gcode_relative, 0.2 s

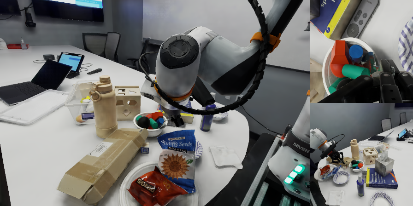R 379 157 147, 38 -52 -76, -81 21 -55, 3. Camera 69 566 444, 63 -64 -43, -69 -72 6

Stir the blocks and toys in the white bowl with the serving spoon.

G91 G1 X3.2 Y0.9 Z8.8 A0.7 B2.0 C-0.1 S0.1
